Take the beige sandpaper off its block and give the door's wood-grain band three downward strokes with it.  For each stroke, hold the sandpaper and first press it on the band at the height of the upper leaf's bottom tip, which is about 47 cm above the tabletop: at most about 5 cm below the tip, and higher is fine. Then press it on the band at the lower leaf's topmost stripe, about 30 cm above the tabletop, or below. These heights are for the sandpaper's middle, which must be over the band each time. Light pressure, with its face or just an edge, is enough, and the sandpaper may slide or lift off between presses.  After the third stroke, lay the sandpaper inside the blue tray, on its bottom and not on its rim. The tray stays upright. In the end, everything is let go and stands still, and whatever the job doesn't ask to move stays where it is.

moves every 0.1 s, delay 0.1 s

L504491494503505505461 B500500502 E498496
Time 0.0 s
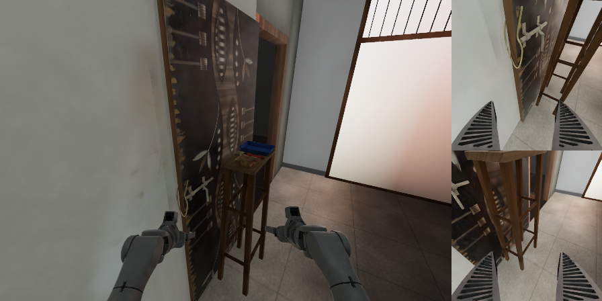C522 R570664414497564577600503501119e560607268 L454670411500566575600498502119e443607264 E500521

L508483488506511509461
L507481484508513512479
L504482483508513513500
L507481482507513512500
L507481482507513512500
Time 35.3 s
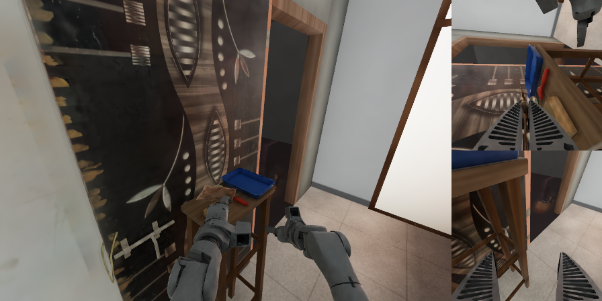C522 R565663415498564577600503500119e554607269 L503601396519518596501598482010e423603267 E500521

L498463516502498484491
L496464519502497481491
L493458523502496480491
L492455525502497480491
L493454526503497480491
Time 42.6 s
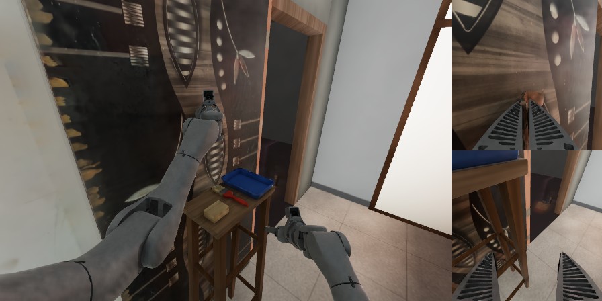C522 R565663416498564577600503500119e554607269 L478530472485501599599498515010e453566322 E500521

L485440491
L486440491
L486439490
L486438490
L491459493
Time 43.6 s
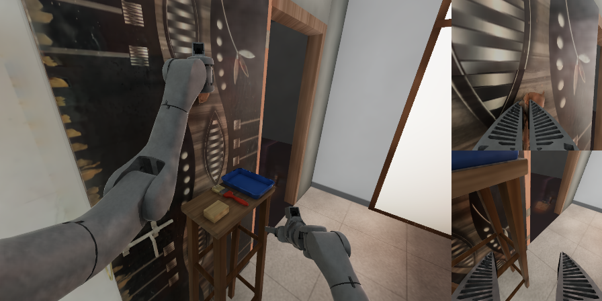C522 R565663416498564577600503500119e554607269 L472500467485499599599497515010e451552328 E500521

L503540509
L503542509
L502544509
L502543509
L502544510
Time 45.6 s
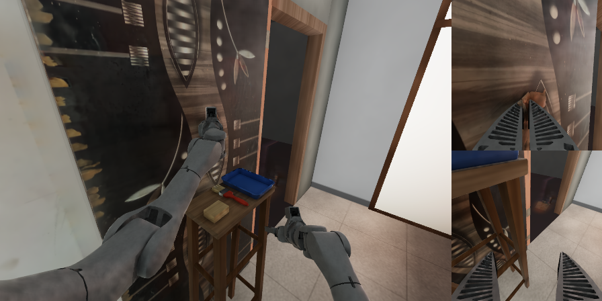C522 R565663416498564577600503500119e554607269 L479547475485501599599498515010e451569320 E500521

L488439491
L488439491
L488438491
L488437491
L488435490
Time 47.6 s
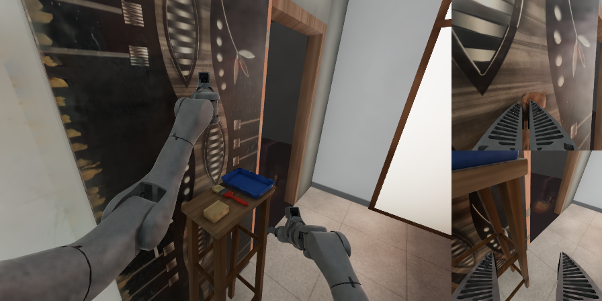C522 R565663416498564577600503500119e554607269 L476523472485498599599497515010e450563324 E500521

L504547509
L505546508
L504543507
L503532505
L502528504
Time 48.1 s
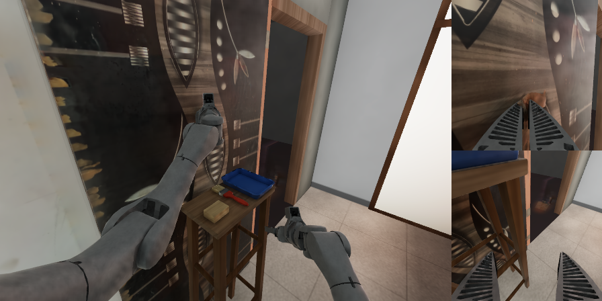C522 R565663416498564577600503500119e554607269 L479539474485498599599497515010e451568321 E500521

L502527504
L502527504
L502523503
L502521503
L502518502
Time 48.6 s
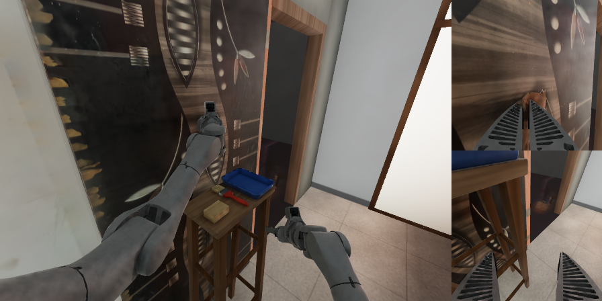C522 R565663416498564577600503500119e554607269 L480546476485498599599497515010e451570320 E500521

L501516502
L501513502e496500501
L502512502e496499501
L500509503
L501506503
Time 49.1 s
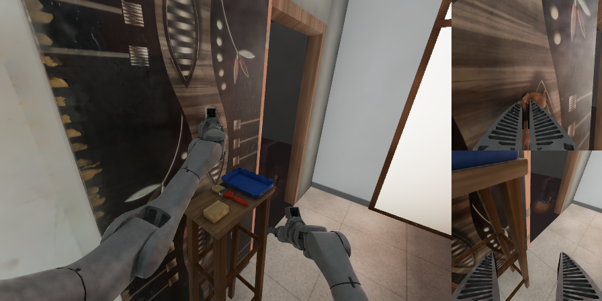C522 R565663416498564577600503500119e554607269 L480551476484499599599498516010e451570320 E500521

L501506502
L501506502
L501506501
L501505501
L502505501
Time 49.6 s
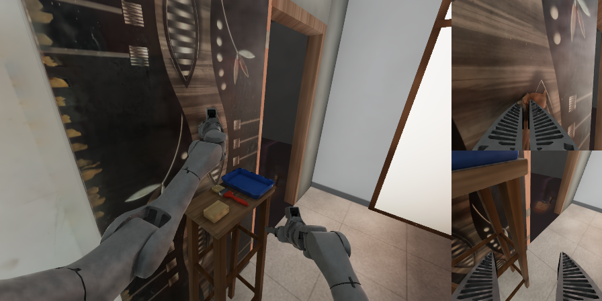C522 R565663416498564577600503500119e554607269 L480551476484499599599497515010e451570320 E500521

L502505501
L501505501
L501505501
L501505501
L500500500
hold
hold
L500502501
L500502501
L500502501
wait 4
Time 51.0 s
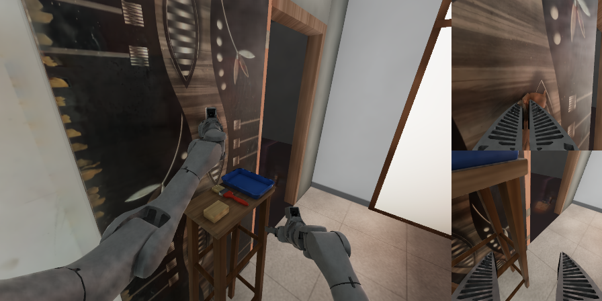C522 R565663416498564577600503500119e554607269 L480551476485499599599497515010e450571319 E500521

L512504491500503505491
L523506481500507510491
L524509479500507510491
L521513480500506510491
L525515479499507510491
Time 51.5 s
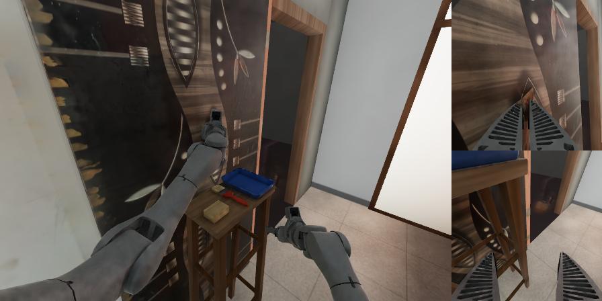C522 R565663416498564577600503500119e554607269 L489552468494497600599510506010e446575316 E500521

L525517479499508510491
L522517483499509512491
L519520486499510515491
L514517490500510516491
L510516493500510516491
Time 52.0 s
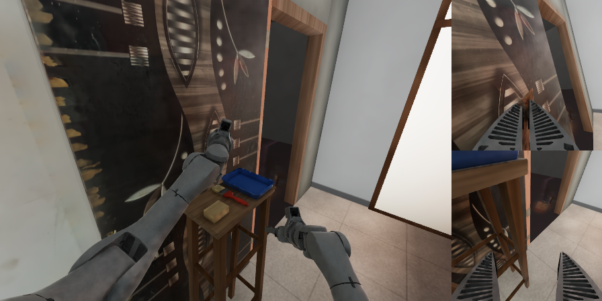C522 R565663416498564577600503500119e554607269 L501560460511499599594531490010e438578313 E500521

L509515494500511516491
L510514494500511516491
L511514494500511516491
L513515494500511516491
L513514494501511516491
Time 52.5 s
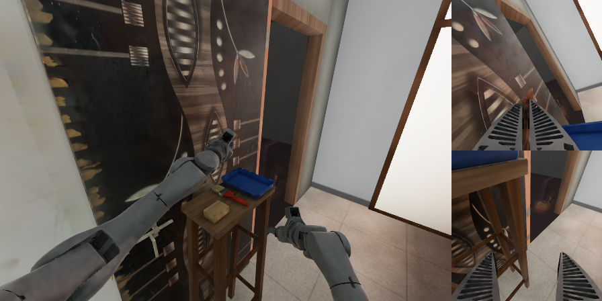C522 R565663416498564577600503500119e554607269 L508570456530507595578555471010e426573313 E500521

L513514494501511516491
L513514494501512516491
L514513494501512516491
L513514495500511516491
L513514495500511516491
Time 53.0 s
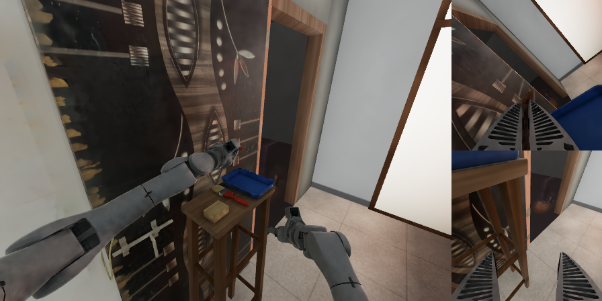C522 R565663416498564577600503500119e554607269 L516579452545518587553573457010e419564315 E500521

L513514495501511515491
L513514495501512515491e499485507
L515515495500512516491
L516517494500512516491
L515515494501512515491
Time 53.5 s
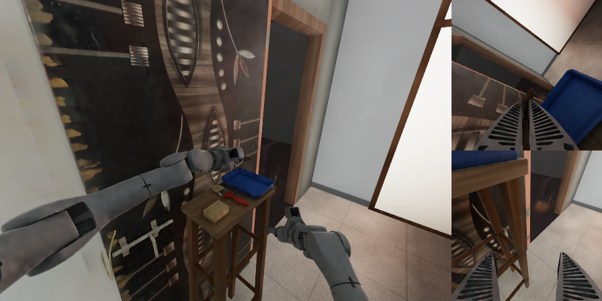C522 R565663416498564577600503500119e554607269 L523589448555533577522583449010e418555319 E500521

L514514495501512515491
L513513496500512516491
L513511496500512516491
L511509497501512516491
L510509498501512515491
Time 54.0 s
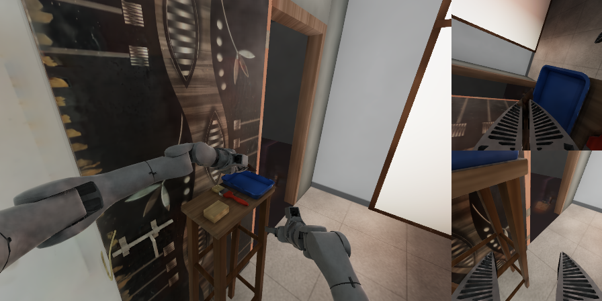C522 R565663416498564577600503500119e554607269 L528598445558549565488584447010e423547324 E500521

L512517498500510512491
L514526498500508510491
L515531497500506508491
L510519498500504505491
L507516499500504504491
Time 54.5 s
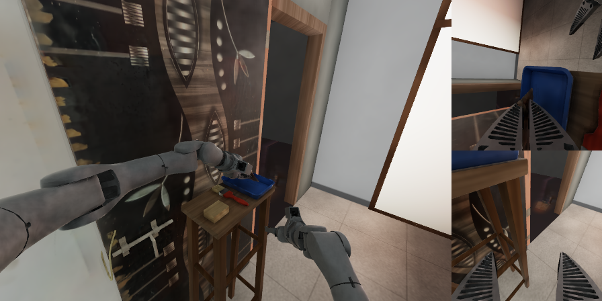C522 R565663416498564577600503500119e554607269 L533608445557558558469581450010e431542328 E500521

L505517500500504505491
L505518500500504505491
L505514500500504504491
L504512500500504503491
L504510500501503502491
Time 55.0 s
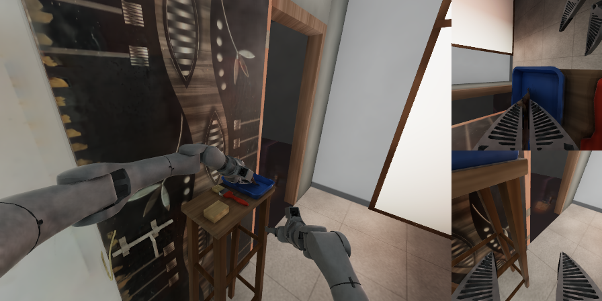C522 R565663416498564577600503500119e554607269 L534615445556562555462578451010e437542329 E500521

L503508499501502502491
L503508499500502502491
L503509499499502502491
L503507499500502502491
L503507498500502502491
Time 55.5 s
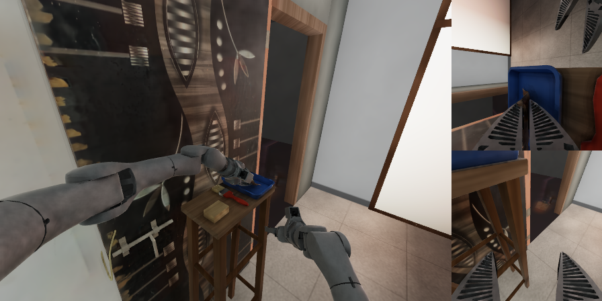C522 R565663416498564577600503500119e554607269 L534618446555563554459577452010e440541330 E500521

L502507499500502502491
L502504499
L503502499
L502502499
L502502499
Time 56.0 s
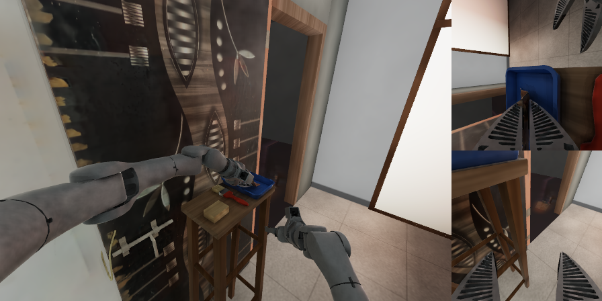C522 R565663416498564577600503500119e554607269 L534619446555564554458577452010e441541330 E500521

L502502499
L501501499
hold
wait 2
L500501500500500500517
L500501500500500500517
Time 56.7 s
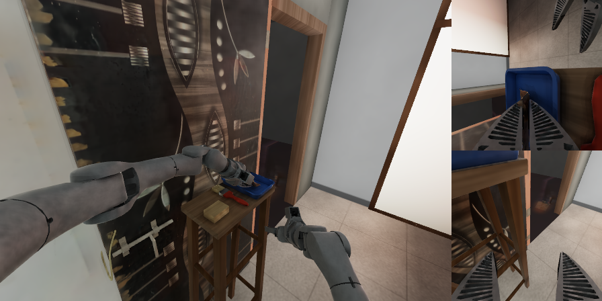C522 R565663416498564577600503500119e554607269 L535620445555564554457577453011e441541330 E500521

L500501500500500500515
hold
L499502501
L499502501
hold
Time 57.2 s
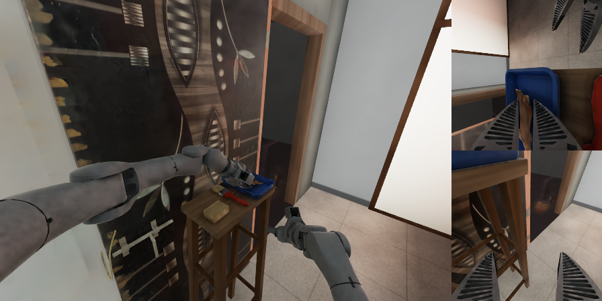C522 R565663416498564577600503500119e554607269 L535619445555564554457577453025e440541330 E500521

hold
hold
L491491492
L483481484
L478473482
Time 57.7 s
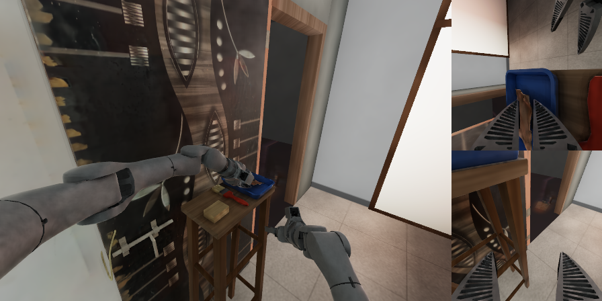C522 R565663416498564577600503500119e554607269 L533616442555564554456577453025e435541329 E500521

L478472482
L481468486
L484464489
L487460491
L489460491
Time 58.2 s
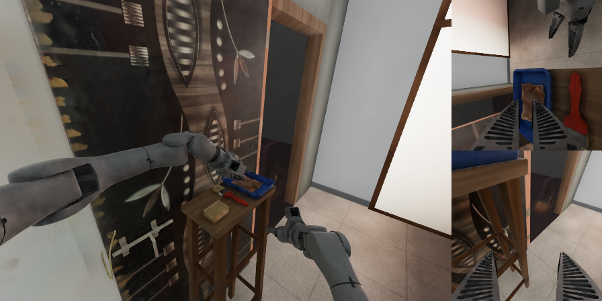C522 R565663416498564577600503500119e554607269 L524601434555564553456577453025e420537325 E500521

L493475496
L497489500
L500497500
L501498500
L501498500
L501498500
hold
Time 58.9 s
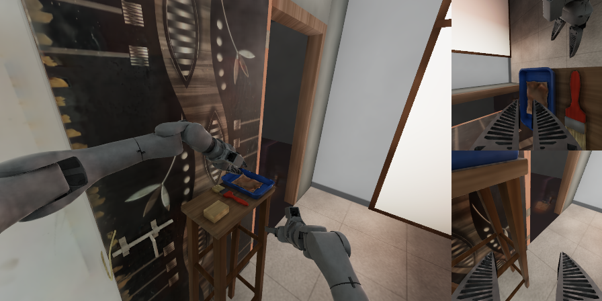C522 R565663416498564577600503500119e554607269 L522595433555564554457577453025e417534323 E500521

hold
hold
hold
hold
hold
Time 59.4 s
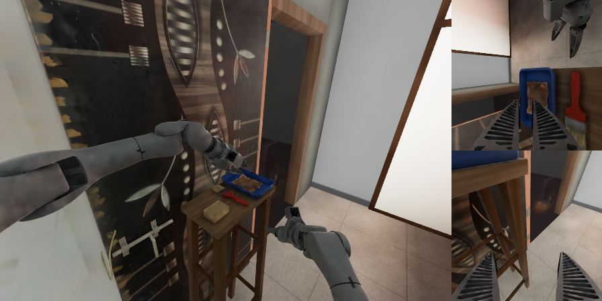C522 R565663416498564577600503500119e554607269 L523594433555564554457577453025e417534323 E500521

hold
hold
hold
hold
hold
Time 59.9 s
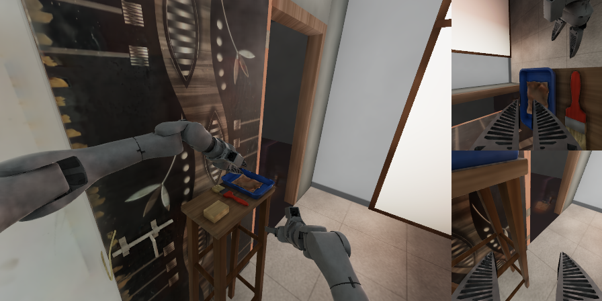C522 R565663416498564577600503500119e554607269 L523594433555564554457577453025e417534323 E500521

hold
hold
hold
hold
hold
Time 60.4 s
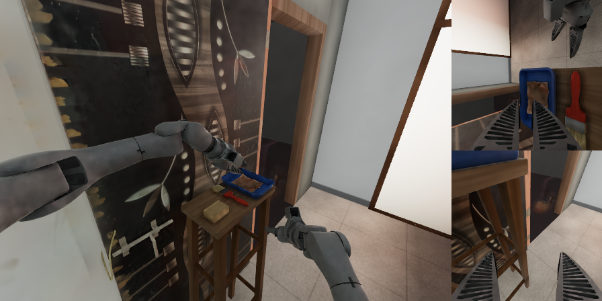C522 R565663416498564577600503500119e554607269 L523594433555564554457577453025e417534323 E500521

done
